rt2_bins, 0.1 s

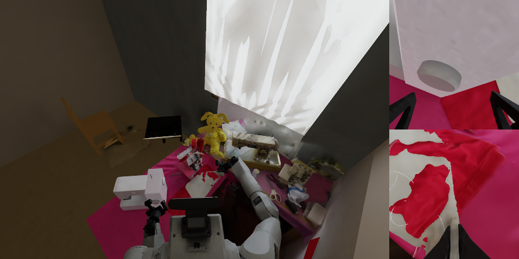R 690 -219 34, 10 58 -81, 99 -17 1, 9. L 373 252 156, 81 2 -58, 30 -87 39, 90. Camera -58 -2 1321, 70 -1 -71, -4 -100 -2

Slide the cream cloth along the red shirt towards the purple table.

0 128 127 127 128 128 128 255 128 128 128 128 128 128 2
